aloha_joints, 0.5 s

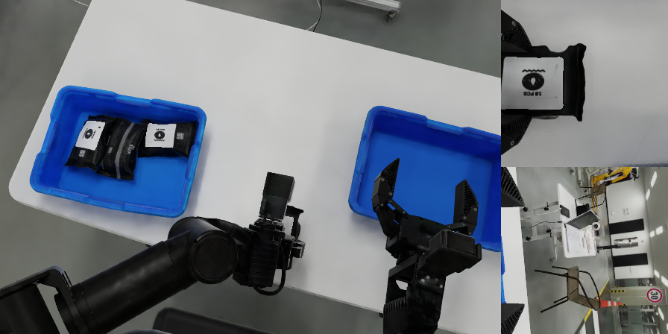R joints 24 -5 6 -111 -9 -1 -8, 452 -213 282, 98 -3 -18, -4 -99 -9, 103. L joints -12 11 -47 -83 74 37 58, 313 -12 39, 26 -8 -96, 0 -100 9, 67. Camera 152 -1 1013, 29 8 -95, 25 -97 0
[-0.205, 0.190, -0.822, -1.456, 1.288, 0.651, 1.007, 0.65, 0.416, -0.085, 0.098, -1.930, -0.149, -0.023, -0.137, 1.00]

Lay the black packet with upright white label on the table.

[-0.251, 0.199, -0.905, -1.373, 1.307, 0.575, 0.960, 0.25, 0.416, -0.085, 0.098, -1.930, -0.149, -0.023, -0.137, 1.00]
